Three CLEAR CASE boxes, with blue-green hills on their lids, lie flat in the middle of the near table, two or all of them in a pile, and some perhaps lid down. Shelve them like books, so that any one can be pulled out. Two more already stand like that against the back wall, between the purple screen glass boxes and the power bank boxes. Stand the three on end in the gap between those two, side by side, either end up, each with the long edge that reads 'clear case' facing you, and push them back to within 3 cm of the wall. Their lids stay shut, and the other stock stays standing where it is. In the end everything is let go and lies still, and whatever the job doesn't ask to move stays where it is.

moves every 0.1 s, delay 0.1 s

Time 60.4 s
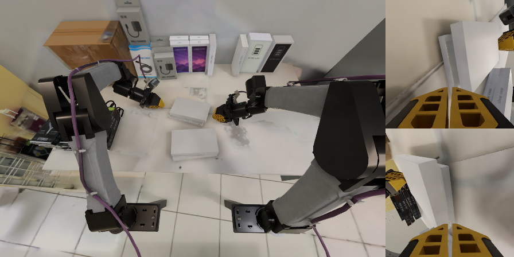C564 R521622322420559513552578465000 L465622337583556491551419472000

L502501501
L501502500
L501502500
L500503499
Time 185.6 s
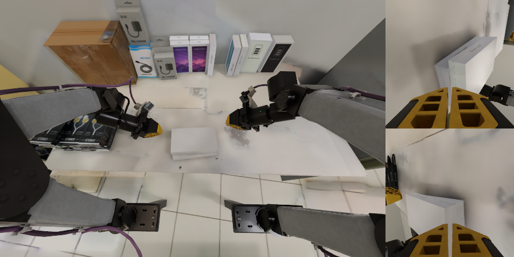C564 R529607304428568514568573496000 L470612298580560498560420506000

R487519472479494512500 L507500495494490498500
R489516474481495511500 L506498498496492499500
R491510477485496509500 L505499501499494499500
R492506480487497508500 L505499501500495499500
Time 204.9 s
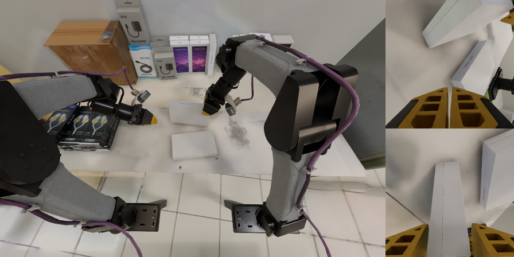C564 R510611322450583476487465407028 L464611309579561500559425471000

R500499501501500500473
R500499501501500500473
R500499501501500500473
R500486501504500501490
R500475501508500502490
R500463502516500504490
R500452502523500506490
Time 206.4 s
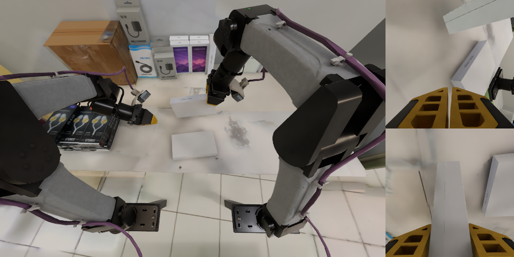C564 R514595326472596498506500400027 L464611309579561500559425471000

R506463517521481488490
R506467519521481487490
R507469521521482486490
R507468522521481486490
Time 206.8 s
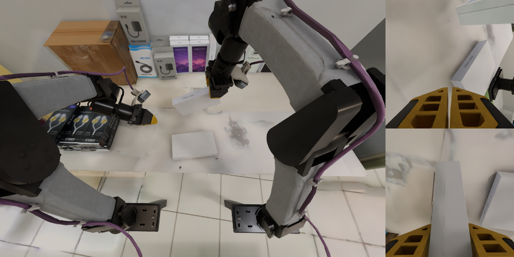C564 R516590329483598506521509403027 L464611309579561500559425471000

R508466523522481486490
R509464525523481486490
R510463526523481485490
R511461528524481485490
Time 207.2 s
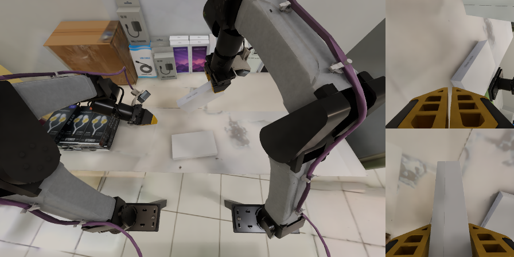C564 R518586332494599515539516409027 L464611309579561500559425471000

R511460531525481484490
R512460532525481484490
R513458534526481484490
R513457536527481484490
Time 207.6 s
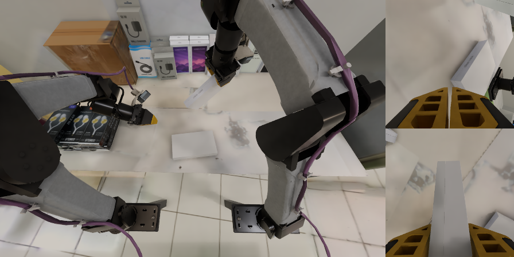C564 R521582336504597524557517420027 L464611309579561500559425471000

R513455538529481484490
R513452541531481485490
R514448540532482485490
R516437540536482486490
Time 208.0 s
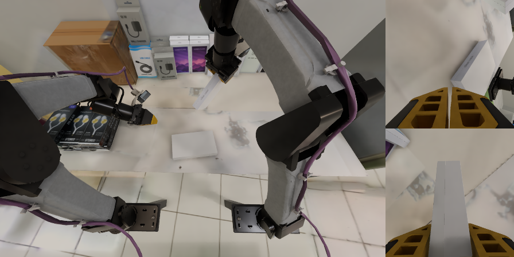C564 R524586342512595530574512434027 L464611309579561500559425471000

R514430534535487491490
R511427529533492495490
R509429527530497499490
R513434530531495496490
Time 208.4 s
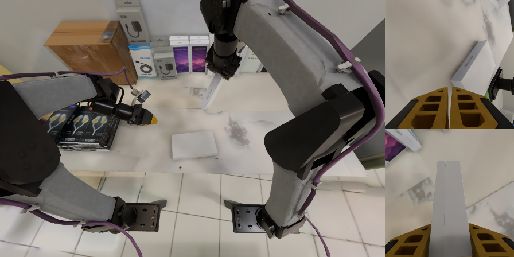C564 R524584345513591541583513446027 L464611309579561500559425471000

R517436532532491492490
R517436530531493493490
R516431529531496496490
R512428527530500499490
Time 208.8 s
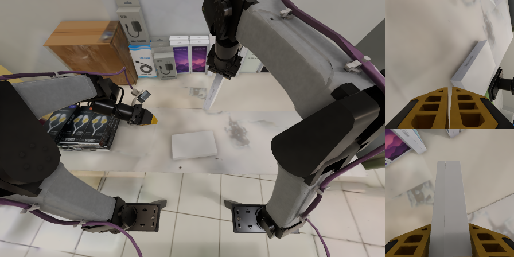C564 R526586347513589544589509455027 L464611309579561500559425471000

R511428524529501500490
R510430521528502501490
R511431520527503501490
R514434524530498498490
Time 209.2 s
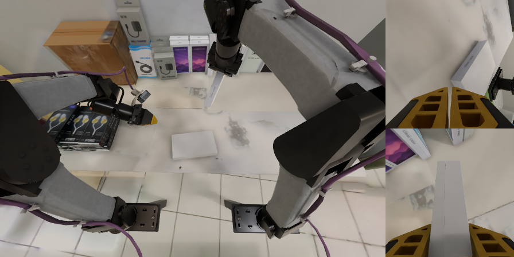C564 R526582349513586550590511458027 L464611309579561500559425471000

R516445528530493494490
R514462531529488491490
R511475534526485489490
R506481536526483488490
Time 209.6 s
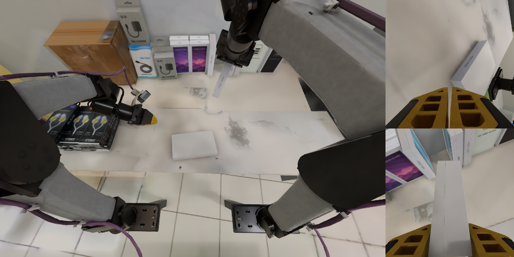C564 R534577352514575564595507471027 L464611309579561500559425471000

R502477537528482489490
R500473535531480491490
R498469535533479493490
R493460531530483497490
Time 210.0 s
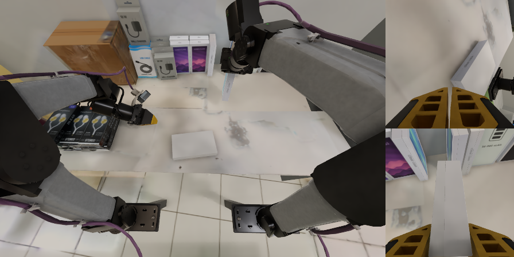C564 R538586354513570571599496486027 L464611309579561500559425471000

R490458531527488501490
R487458529525492504490
R487463527523494506490
R490469523520496506490
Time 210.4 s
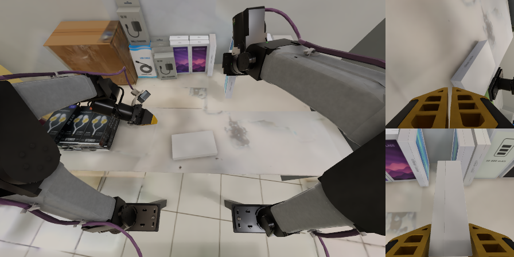C564 R538586358509563577600493493027 L464611309579561500559425471000

R491472521518496506490
R492472522518497506490
R492473522517497506490
R492475522517497506490
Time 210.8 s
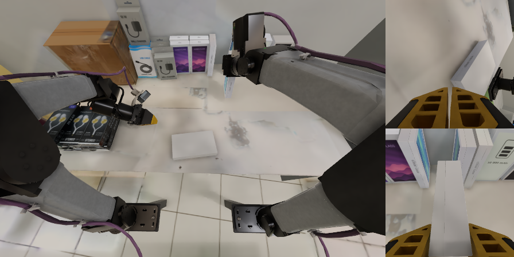C564 R538588358509562578600493494027 L464611309579561500559425471000

R491475522516497506490
R491476521516497506490
R490474521515497506490
R490475521515497506490
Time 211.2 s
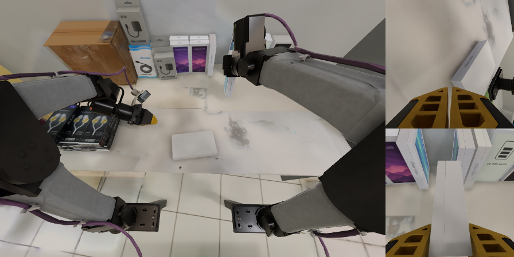C564 R539588359509561578600494493027 L464611309579561500559425471000

R490475520515497506490
R490474520515497506490
R490475519514497506490
R492478517513498505490
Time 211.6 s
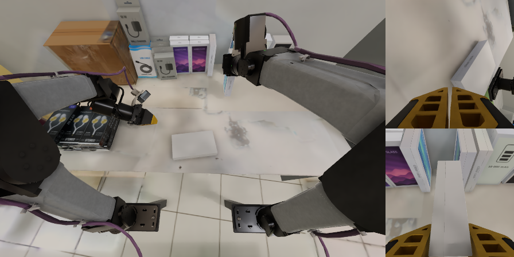C564 R538586360507559580600496495027 L464611309579561500559425471000

R494481515511499504490
R496483513510499503490
R498487511508500502490
R498490508506500502490
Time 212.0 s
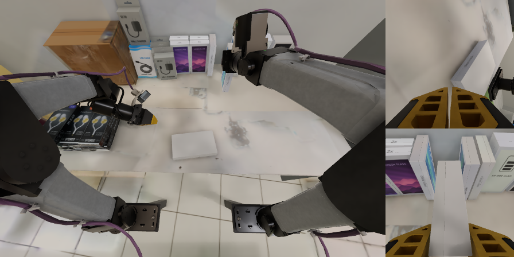C564 R537583363504554584600499496027 L464611309579561500559425471000

R499494506504500501490
R499498503
hold
hold
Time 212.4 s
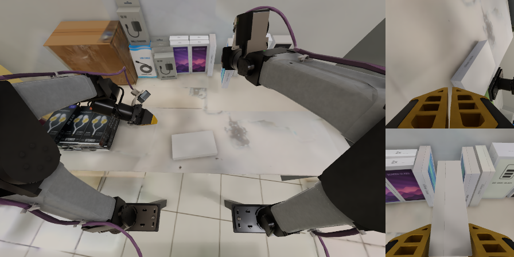C564 R536581364504551586600500496027 L464611309579561500559425471000

hold
hold
R501504510
R502507520501500499490
R503509531502500499490
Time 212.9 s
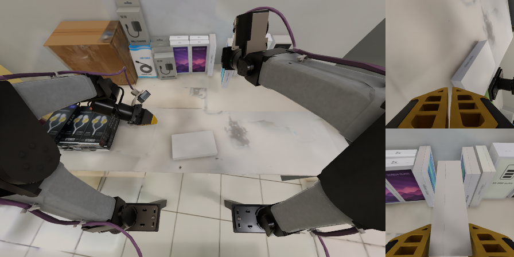C564 R537584366504552586600500496027 L464611309579561500559425471000

R504504537504499499490
R504495540506499500490
R503488540507499501490
R501482531507499501490
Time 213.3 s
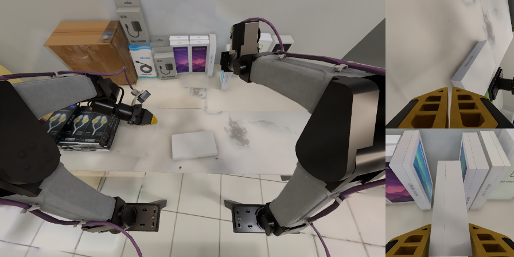C564 R539593376505553584600498495027 L464611309579561500559425471000

R501486524506499501490
R501491518505499501490
R500492514504499500490
R501496511503499500490
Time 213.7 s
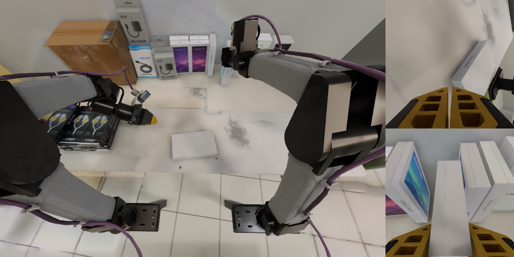C564 R541595382505552586600499495027 L464611309579561500559425471000

R500496508503499500490
R499491508504498501490
R499493507504499500490
R500496505504499500490
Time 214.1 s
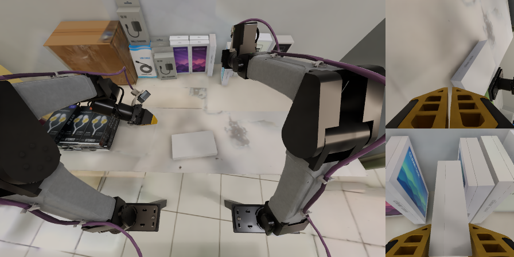C564 R541596383505551586600499495027 L464611309579561500559425471000

R500498504503499500490
R500502503
R501506501
R501511500
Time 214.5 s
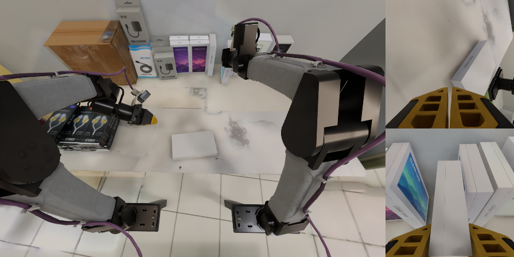C564 R541595384504548588600500495027 L464611309579561500559425471000

R500512499
R499509499
R498504500
R499505499
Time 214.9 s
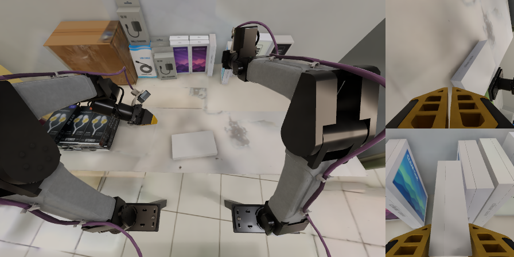C564 R542597384505548588600500495027 L464611309579561500559425471000

R499505499
R499505499
R499505499
R499505499
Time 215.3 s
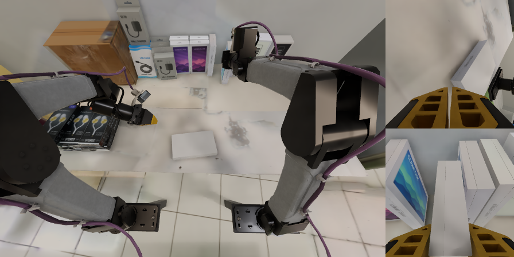C564 R541597384504548588600499496027 L464611309579561500559425471000

R500505499
R500504499
R500504499
R500504499
R500504499
R500504499
R500504499499500500522
R500504499499500500522
R500504499499500500519
R500513495494500499500
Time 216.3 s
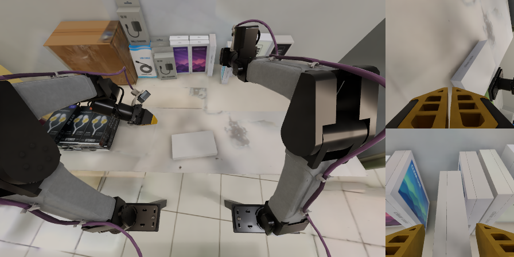C564 R541593386504542591600501496048 L464611309579561500559425471000

R501517493492500499500
R501517493492500499500
R500517480492500499500
R500515468493500499500
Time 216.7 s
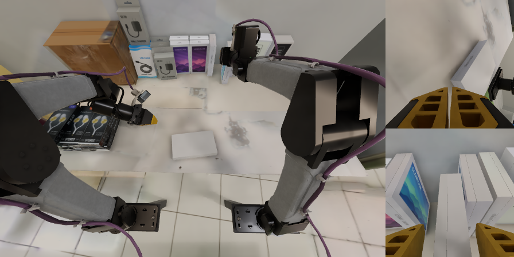C564 R541595385504544590600500496048 L464611309579561500559425471000

R499511457494500499500
R497489457
R496475464507501501500
R493474470510500502500
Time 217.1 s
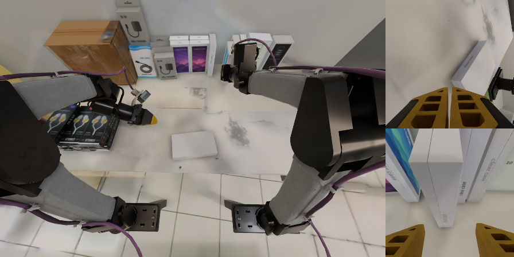C564 R543605371504554584600498496048 L464611309579561500559425471000

R492494483512500502484
R494513493512501501485
R495515500512502501492
R495522509512502501476
